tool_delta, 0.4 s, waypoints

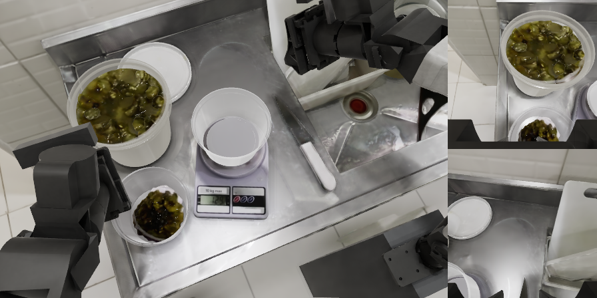R 144 564 427, -44 65 61, 83 4 56, 46. L -194 569 157, -20 72 66, 94 -4 33, 36. Camera 764, 0 92 38, 100 0 0

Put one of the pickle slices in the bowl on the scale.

R520529492501508493499 L552530520484500514499
